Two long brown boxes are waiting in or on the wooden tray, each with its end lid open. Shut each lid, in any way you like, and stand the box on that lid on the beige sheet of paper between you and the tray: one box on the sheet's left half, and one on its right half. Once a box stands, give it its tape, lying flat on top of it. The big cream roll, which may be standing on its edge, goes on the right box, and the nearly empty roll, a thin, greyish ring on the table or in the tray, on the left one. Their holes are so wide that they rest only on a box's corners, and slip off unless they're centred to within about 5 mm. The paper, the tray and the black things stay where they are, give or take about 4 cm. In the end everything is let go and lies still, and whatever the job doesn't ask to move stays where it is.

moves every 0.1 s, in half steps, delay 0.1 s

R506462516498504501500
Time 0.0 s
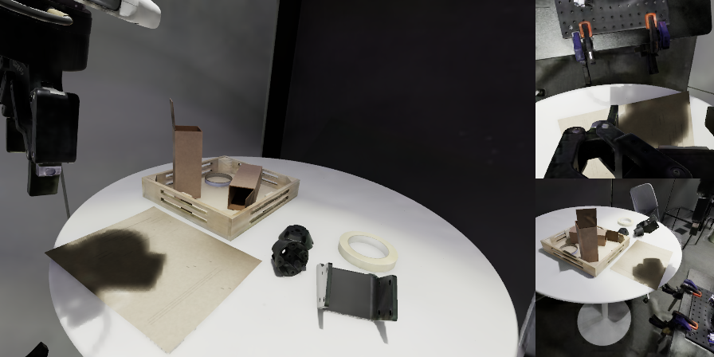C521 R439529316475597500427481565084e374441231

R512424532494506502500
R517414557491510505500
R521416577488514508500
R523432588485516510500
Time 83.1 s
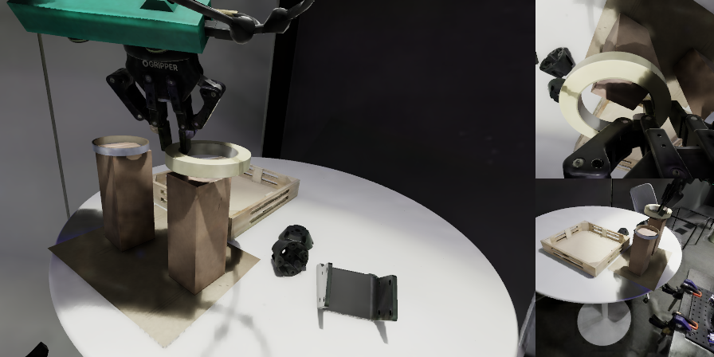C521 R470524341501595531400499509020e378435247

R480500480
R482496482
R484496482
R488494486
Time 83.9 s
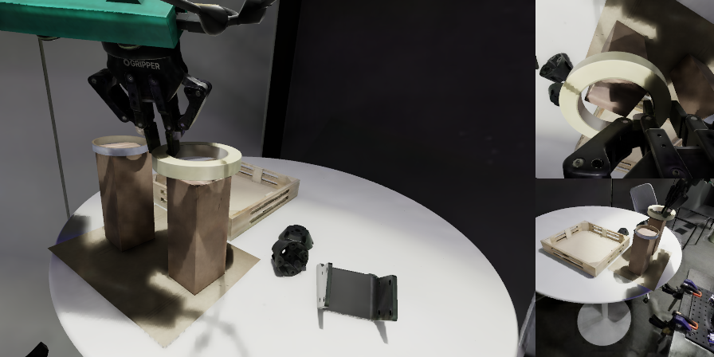C521 R467524338504595531400501510020e374437243

R504502505
R504502505
R504502505
R504502505
R505502503
R505500503
R505498503
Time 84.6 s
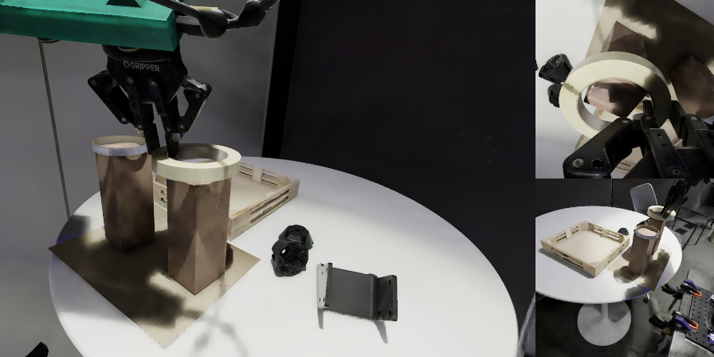C521 R467525338504595531400501510020e374437243

R503496503
R503496503
hold
hold
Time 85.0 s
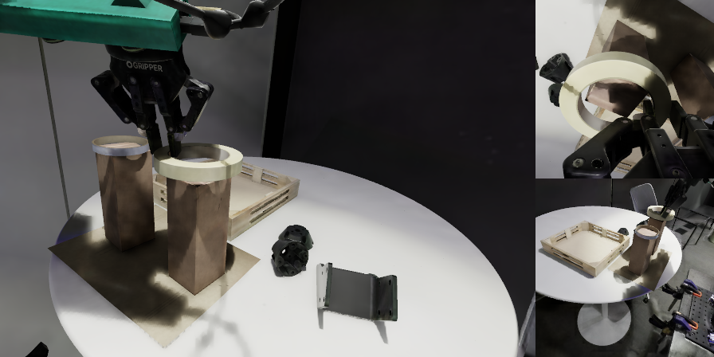C521 R467524339504595531400501510020e374437244

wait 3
R500504503
R501510504
R502510506
R502514506
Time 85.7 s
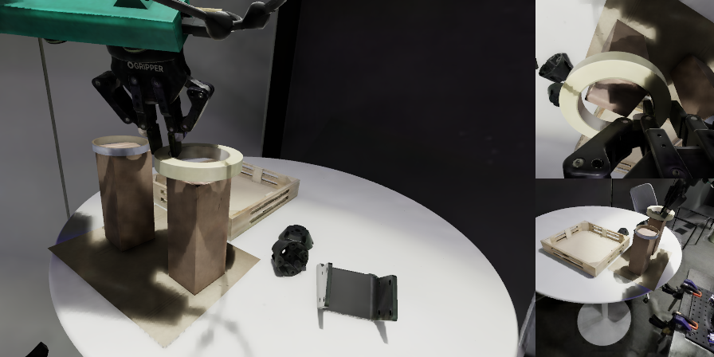C521 R467525339503595530400500510020e375436244

R503514503
R503512503
R501508502
R500506500
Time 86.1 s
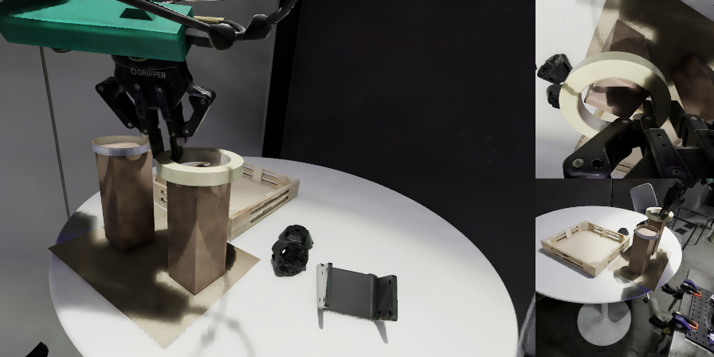C521 R468526340503595530400500510020e376436245

hold
hold
hold
R497504500
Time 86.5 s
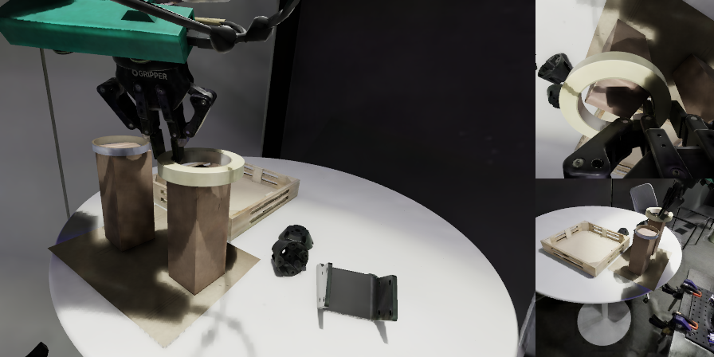C521 R468526340503595530400500510020e376436245

R497502500
hold
hold
hold
